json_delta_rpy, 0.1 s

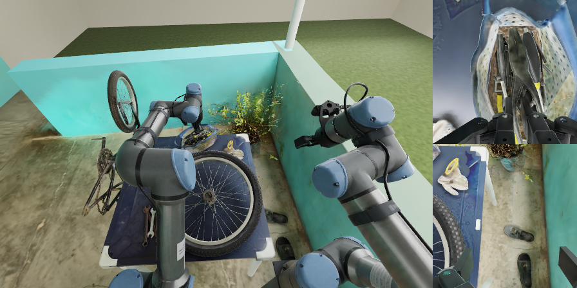R 375 -358 414, 46 1 -89, 3 -100 1, 87. L 749 84 156, 7 5 -100, 89 44 8, 11. Camera -88 15 969, 67 -4 -74, -7 -100 -2

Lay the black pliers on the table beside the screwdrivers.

{"left": {"position": {"x": 0.0, "y": 0.3, "z": 2.2}, "grip": 0.00}}
